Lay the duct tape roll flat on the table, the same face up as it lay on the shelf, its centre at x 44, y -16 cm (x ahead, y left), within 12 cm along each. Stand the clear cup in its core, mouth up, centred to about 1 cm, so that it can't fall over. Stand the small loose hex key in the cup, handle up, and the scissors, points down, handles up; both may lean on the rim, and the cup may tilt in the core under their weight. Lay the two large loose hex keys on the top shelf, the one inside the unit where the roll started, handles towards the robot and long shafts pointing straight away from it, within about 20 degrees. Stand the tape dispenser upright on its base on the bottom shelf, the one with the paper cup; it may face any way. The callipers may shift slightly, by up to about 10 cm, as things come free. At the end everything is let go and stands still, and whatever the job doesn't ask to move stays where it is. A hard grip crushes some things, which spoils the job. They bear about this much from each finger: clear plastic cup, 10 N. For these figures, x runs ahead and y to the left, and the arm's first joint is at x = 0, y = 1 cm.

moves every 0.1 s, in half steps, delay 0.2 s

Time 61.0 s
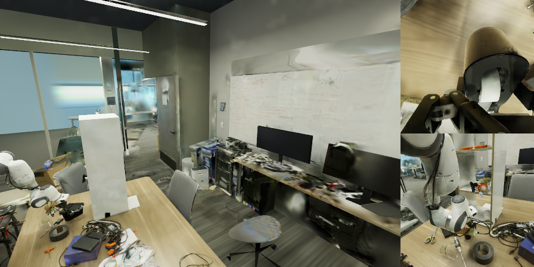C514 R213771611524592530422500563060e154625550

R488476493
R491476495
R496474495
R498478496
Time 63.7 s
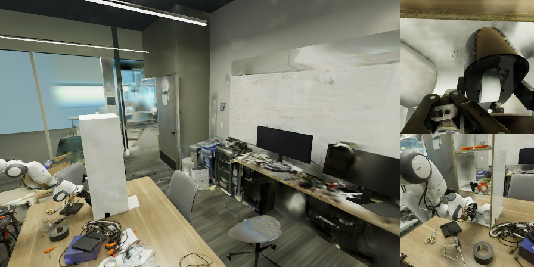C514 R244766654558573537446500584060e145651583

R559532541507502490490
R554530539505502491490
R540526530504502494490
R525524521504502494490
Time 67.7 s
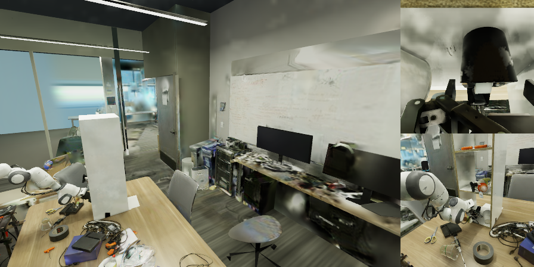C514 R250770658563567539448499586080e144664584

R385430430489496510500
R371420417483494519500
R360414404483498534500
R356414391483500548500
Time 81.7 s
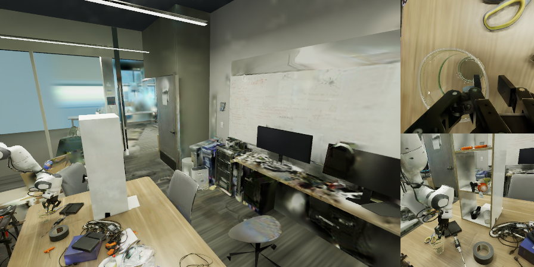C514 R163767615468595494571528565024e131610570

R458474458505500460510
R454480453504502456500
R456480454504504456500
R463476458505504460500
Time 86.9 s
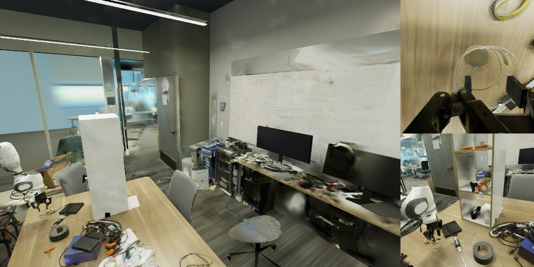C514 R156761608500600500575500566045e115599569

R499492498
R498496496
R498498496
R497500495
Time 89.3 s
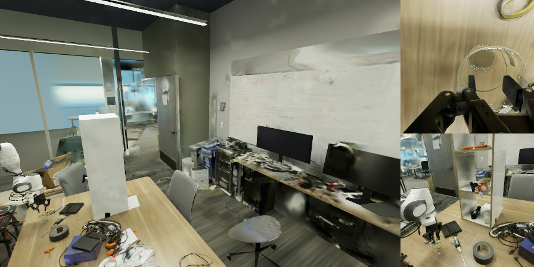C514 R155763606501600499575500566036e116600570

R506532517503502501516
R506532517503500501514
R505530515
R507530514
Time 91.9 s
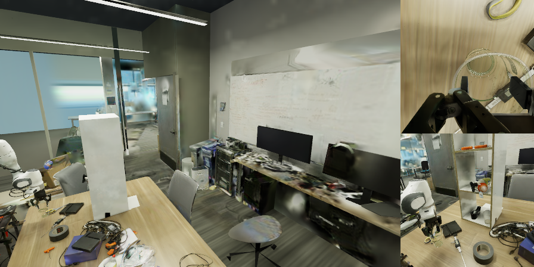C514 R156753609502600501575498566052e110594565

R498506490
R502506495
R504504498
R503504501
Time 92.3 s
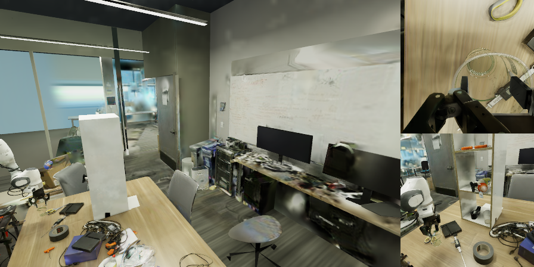C514 R155751607502600501574498567052e107592562

R504502503
R504502503
R504502503
R504502503
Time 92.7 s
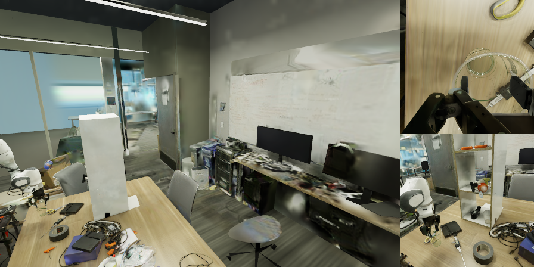C514 R154751607502600500574499567052e108592562

R504502503
R504502503
R504502503
R503504501
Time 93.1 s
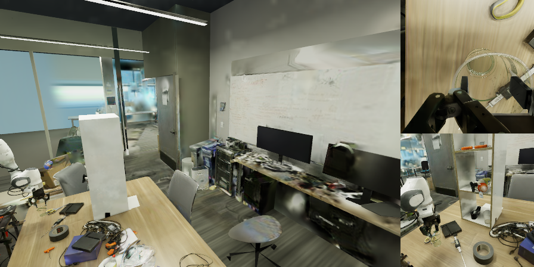C514 R155751607502600500575499566052e108592562

hold
hold
hold
hold
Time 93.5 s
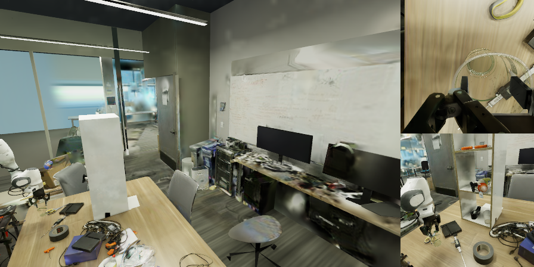C514 R155751607502600500575499567052e108592563

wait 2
R527498483
R556496463
R595496438503496496500
R621494419505494496500
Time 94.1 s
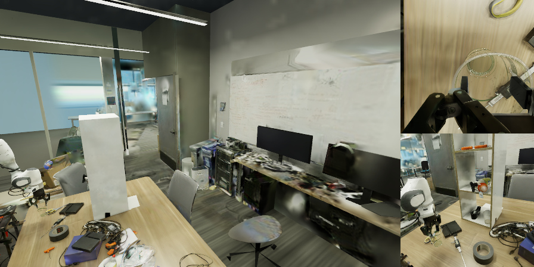C514 R157751606502600500576499565052e110593562

R635496410506492493500
R638496413507492492500
R636498418506492495500
R634500424505492497500
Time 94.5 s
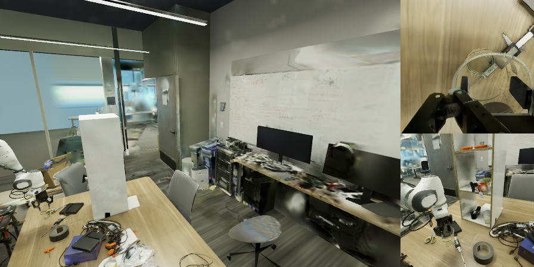C514 R174750593504600500575497566052e115593558

R633502426502492504500
R632504427500492509500
R626508434499494512500
R620514441499494512500
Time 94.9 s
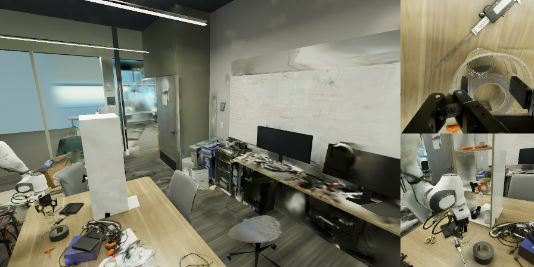C514 R195749578506600501574495567052e124595552

R598520459502494508500
R578524472503494505500
R547522491504494503500
R521516508504496503500
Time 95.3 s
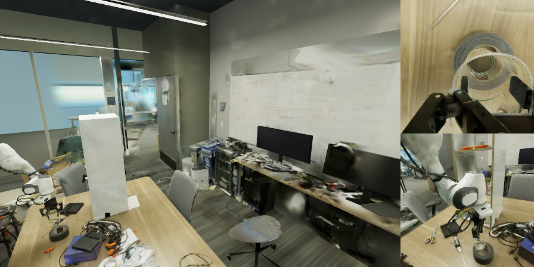C514 R213749566502600499574500568052e132600549

R506510517504496503500
R498504519505496502500
R498500519505496502500
R495500518505496502500
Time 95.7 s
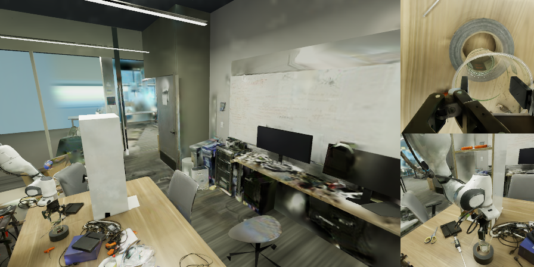C514 R217751564501600498573501568052e136603549

R496500515
R497500508
R497500504
R498500501
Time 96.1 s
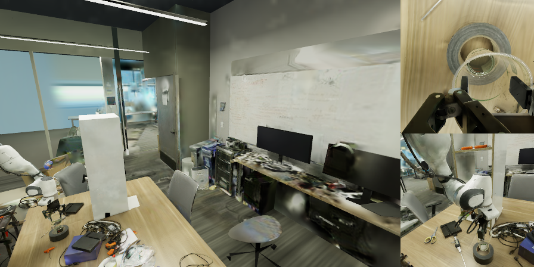C514 R217751566500600500573500569052e136603549

hold
hold
hold
hold
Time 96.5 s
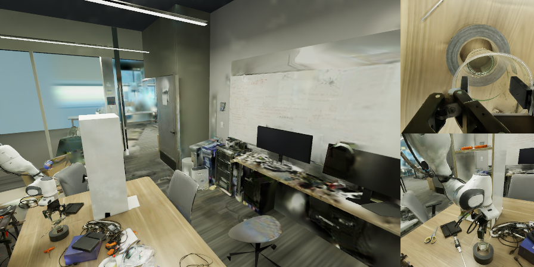C514 R217751566500600500572500569052e136603550

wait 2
R499516498
R496532500
R496548502
R501558502
R506564504
R511566506
R513564505
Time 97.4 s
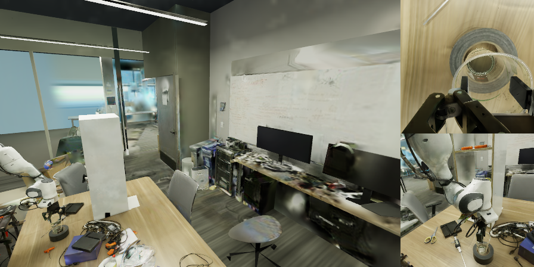C514 R215757566498600500572501569052e139606551

R515562504
R515544504
R514526502
R512512503503500496484
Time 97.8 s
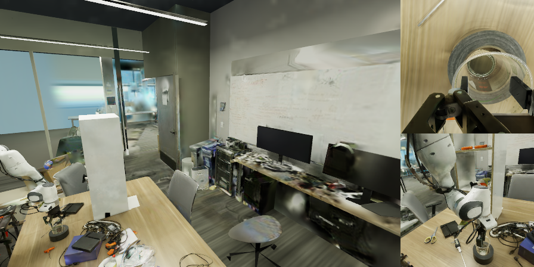C514 R215766566499600499572502569052e143611553

R512502501503500496484
R510500502503500496486
R510500502
R507502501
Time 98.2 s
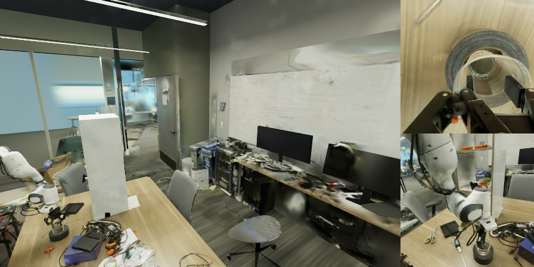C514 R215768567499600499572502569038e144613554

R500500500500500500500
R500500500
hold
hold
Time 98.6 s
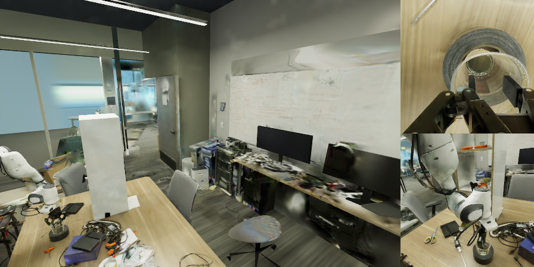C514 R216768567500600500572500569036e145613553

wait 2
R498470501
R498440501
R496414497
R493394490
R495414460496498495490
R492444431494498492490
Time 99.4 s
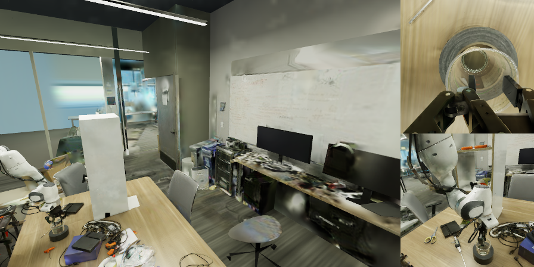C514 R218763568500600501573499569036e143611552

R495488381491496486493
R505520345490496478500
R513542320480494476500
R517552311472494478500
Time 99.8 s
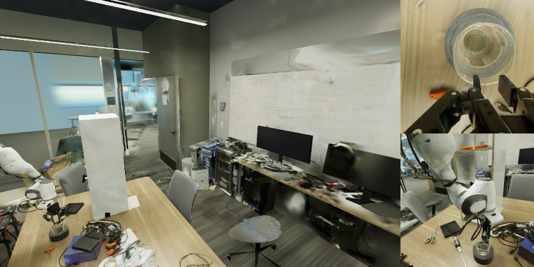C514 R221755559505600500572496569026e140606549

R520564345470494483500
R523572383472494487500
R521574433479494492500
R524572467487494495500
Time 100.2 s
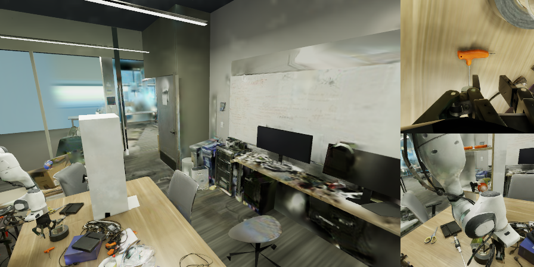C514 R224763532515598489572497570027e145611545

R524548489492494497500
R520524495494496496500
R515506499
R511496499
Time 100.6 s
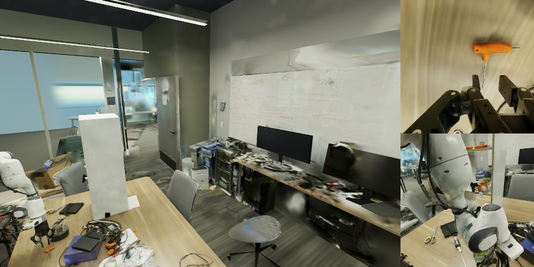C514 R225773525517597483570500571027e151620547

R507492501
R504492500
R504494498
R501496497
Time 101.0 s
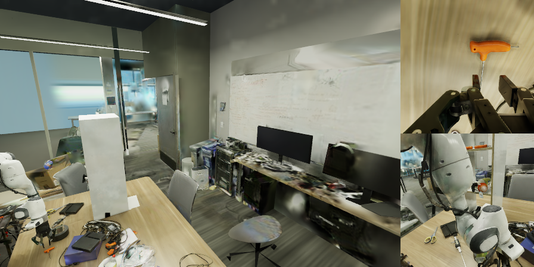C514 R226774525518597483570500572027e152621548

hold
hold
R496500500
R496500500
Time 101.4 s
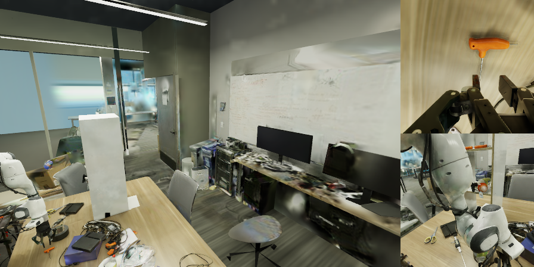C514 R227773525519597482569500572027e152621549

R496502500
R496502500
hold
hold
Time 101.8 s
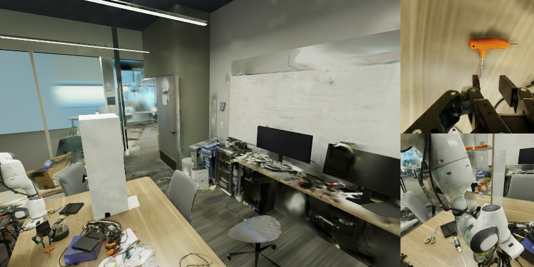C514 R227773525519596482570500572027e152621549

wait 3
R502524499
R503550501
R504564500500502500500
R508574503
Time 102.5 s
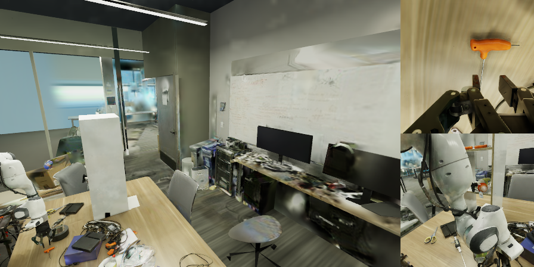C514 R226775525518596481570501572027e153623549

R513566505
R516558506
R518550505
R518544505
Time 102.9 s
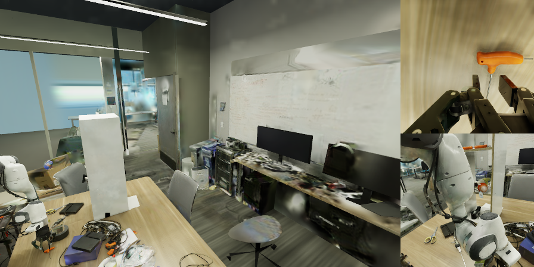C514 R225784524518596480570502572027e155629550

R518532505506502499500
R515522504506504499500
R515514504506504499500
R512510503504504500500
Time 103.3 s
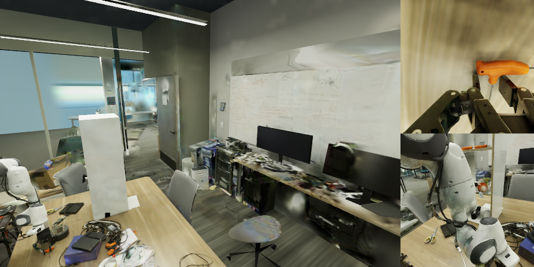C514 R225788525518596480570502572027e157633551

R511510506504502500474
R509510505504502500474
R506510504504502500476
R499512498504502503486
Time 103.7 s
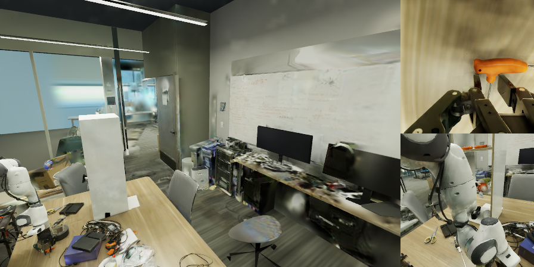C514 R227788525519596480570501572019e158634550

R496512497502502504490
R496512497502500504490
R495510498502500504490
R495512498
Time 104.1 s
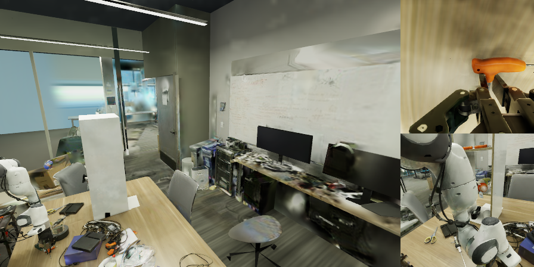C514 R228788525519596481570500571011e158634549

R495512498
R493512499
R493512499
R493476499
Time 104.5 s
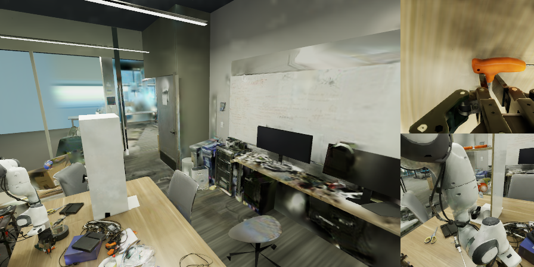C514 R228788525519596482571499571011e158633549

R493442499
R493418499
R493398499
R486410498
R479432499
R476454500
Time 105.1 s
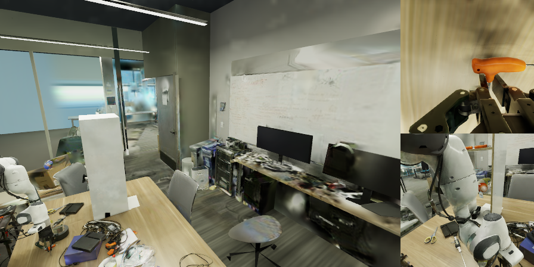C514 R230782525520596482571498570011e156630548

R476470500
R479476499
R485476501
R491480500
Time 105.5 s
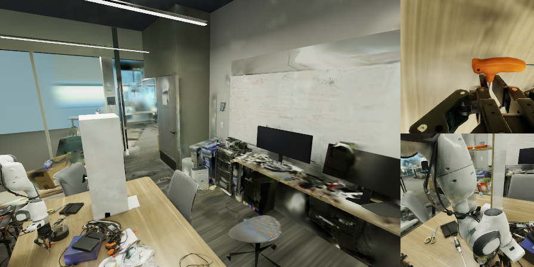C514 R229778525519597483571499570011e154625547

R496486500
R500494500
hold
R504504498
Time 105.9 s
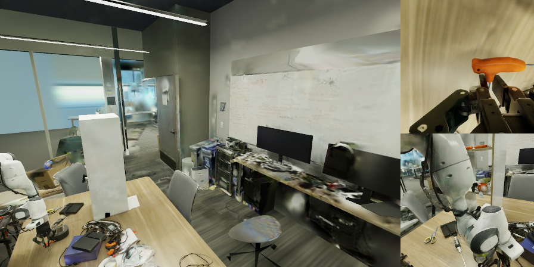C514 R227774525518597482570500571011e152622548

R504506498
R504506498
R504506498
R504506498
R504506498
R504506498
R504506498
R504504498
R504504500
R506502499
R507500501
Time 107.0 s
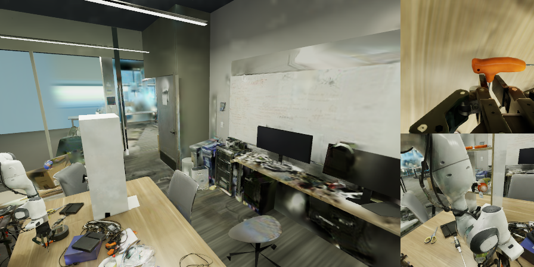C514 R226775525517597482570501571010e152622548

R506500499
R504500500
hold
hold
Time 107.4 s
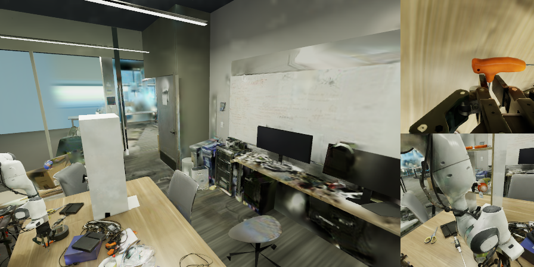C514 R227775525518597482570500571010e152622549

hold
R498492505494484505490
R496482511488468512490
R492468521481444525490
R488454532476426533490
R487442537477416540490
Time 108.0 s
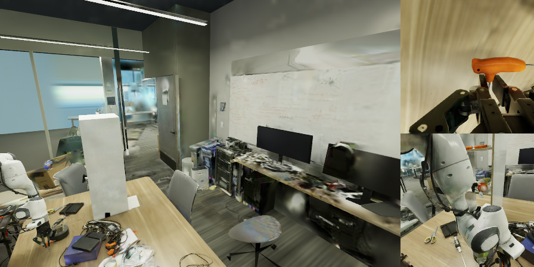C514 R227775525517597481564504577010e152622549

R484432536477410541490
R481428531479408541490
R480428529480406542490
R479432530480406542490
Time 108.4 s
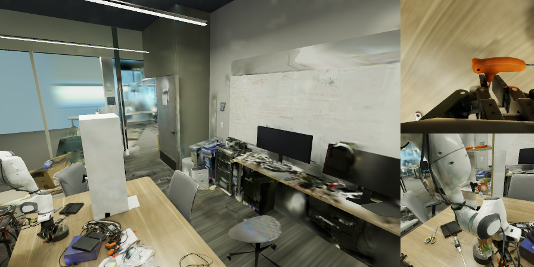C514 R227768532507596474519524595010e148618552

R480434534480406542490
R480434534480406542490
R481434531478408543490
R484434527474410543490
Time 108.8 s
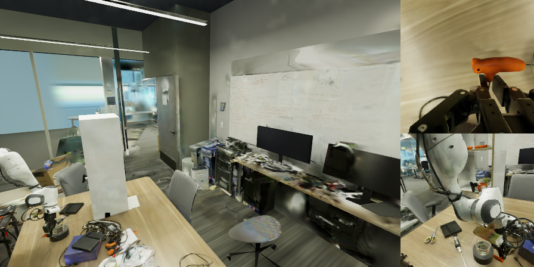C514 R225761536501595468473531591010e145613551

R486432526471410542490
R488432526468412544490
R489432527464412546490
R490432527460416547490
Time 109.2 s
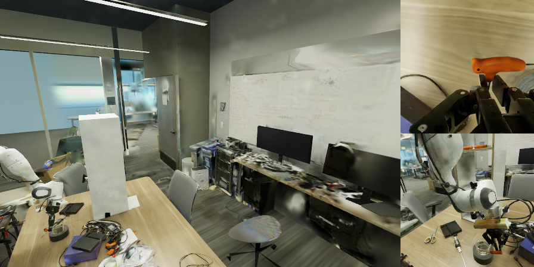C514 R223754541497591458429528565010e143611552

R494432525460418547490
R497438526464428541490
R500446524469438537490
R496464544477454526490
